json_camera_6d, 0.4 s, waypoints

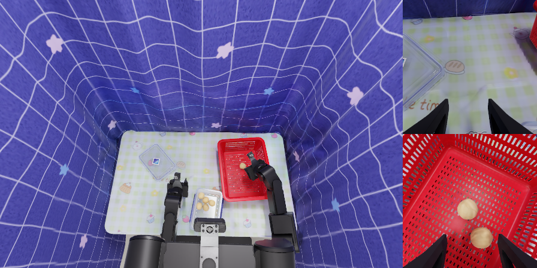R 262 180 1254, -27 -4 96, 85 -49 21, 55. L -103 236 1192, 13 -43 89, 99 10 -10, 43. Camera 1299, -2 -46 -89
{"right": {"position": [0.262, 0.180, 1.254], "rotation": [-0.463, -0.871, -0.162, 0.846, -0.489, 0.214], "gripper": 0.055}, "left": {"position": [-0.103, 0.236, 1.192], "rotation": [0.047, -0.897, -0.439, 0.990, 0.101, -0.099], "gripper": 0.043}}

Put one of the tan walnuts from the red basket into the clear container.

{"right": {"position": [0.259, 0.181, 1.261], "rotation": [-0.510, -0.845, -0.162, 0.807, -0.535, 0.250], "gripper": 0.055}, "left": {"position": [-0.035, 0.312, 1.170], "rotation": [0.061, -0.959, -0.277, 0.977, 0.114, -0.181], "gripper": 0.044}}
